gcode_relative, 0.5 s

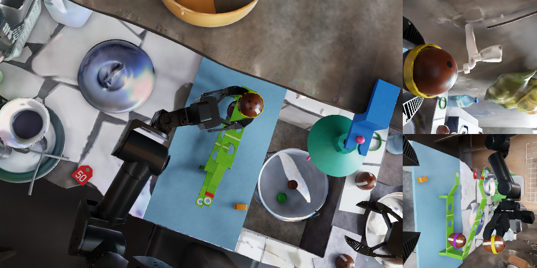R 293 -191 463, 7 92 -39, 100 -7 2, 82. L 488 142 441, 53 -83 -16, -85 -51 -14, 60. Camera 217 299 1380, 16 -7 -98, 33 -94 12

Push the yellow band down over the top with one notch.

T2 G91 G1 X-4.5 Y94.8 Z-0.2 A3.2 B-3.8 C8.5 S18.5
